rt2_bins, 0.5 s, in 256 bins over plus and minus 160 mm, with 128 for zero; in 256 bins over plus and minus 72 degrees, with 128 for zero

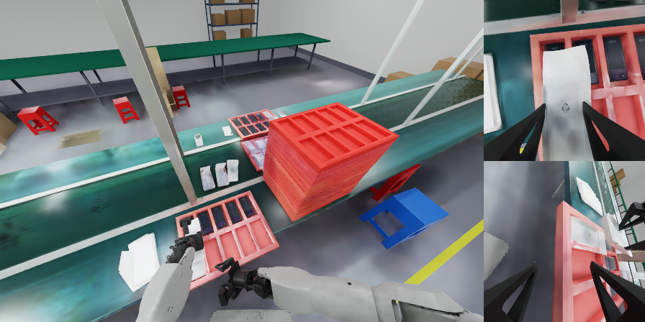R 281 148 40, 17 81 -57, 71 30 63, 86. L 409 284 94, 47 14 -87, 28 -96 0, 59. Base. Camera 158 59 883, 69 0 -72, 0 -100 0

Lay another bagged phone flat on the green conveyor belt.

0 107 201 139 121 150 128 10 192 216 125 129 126 130 204 128 128 128
